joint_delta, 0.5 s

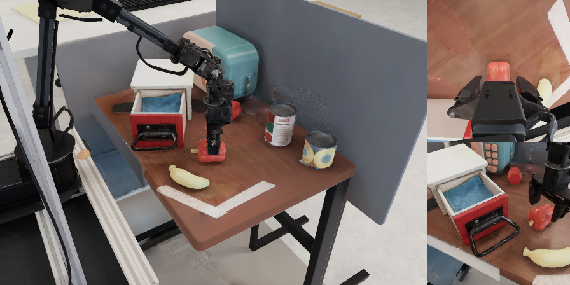R joints -15 16 20 2 53 12, 312 -82 48, 1 -1 -100, -47 -88 0, 56. Camera -12 -642 510, 41 70 -59, 87 -50 1

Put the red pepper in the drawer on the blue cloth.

R502529517502459494500
